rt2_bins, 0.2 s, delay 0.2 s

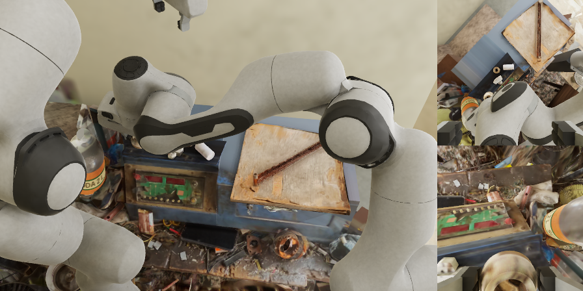R 322 289 349, 21 14 -97, 13 98 17, 48. L 313 168 717, 0 0 -100, -73 -68 0, 78. Camera -385 -14 1090, 69 9 -72, 13 -99 0

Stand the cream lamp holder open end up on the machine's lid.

0 126 123 116 127 129 130 113 128 128 128 128 128 128 0
